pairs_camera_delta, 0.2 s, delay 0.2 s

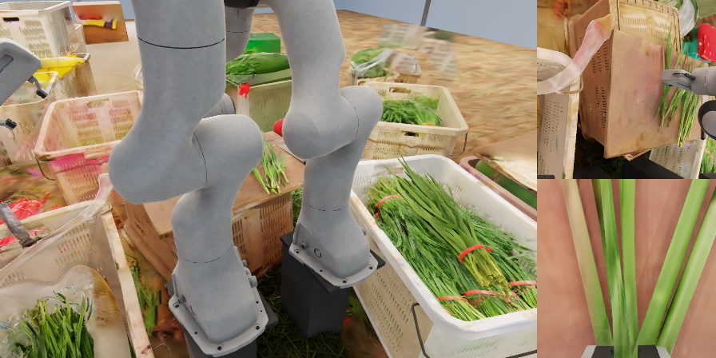R -213 -63 1143, 0 84 54, 91 -22 34, 13. L -519 -151 705, 46 51 72, 67 -74 9, 78. Camera 603, 0 -84 -55

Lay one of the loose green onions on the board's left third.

R: position x=+0 y=+14 z=+10 rotation rx=+0.1 ry=+0.0 rz=+0.0 grip=+6 | L: position x=+0 y=+0 z=+0
